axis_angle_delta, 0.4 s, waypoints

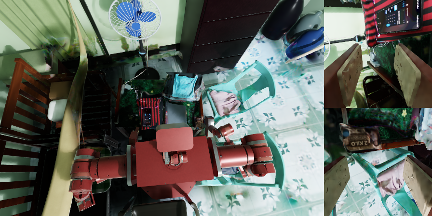R 282 -317 212, 48 -4 -88, 87 -8 48, 51. L 277 219 201, 85 -23 -47, -44 16 -88, 28. Camera -35 42 1453, 36 -2 -93, -9 -100 -1

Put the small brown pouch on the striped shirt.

right position: 0.0 0.0 0.0; gripper: 5.0
left position: -1.0 0.5 1.2; rotation: 0.22 0.44 -0.87 2.3
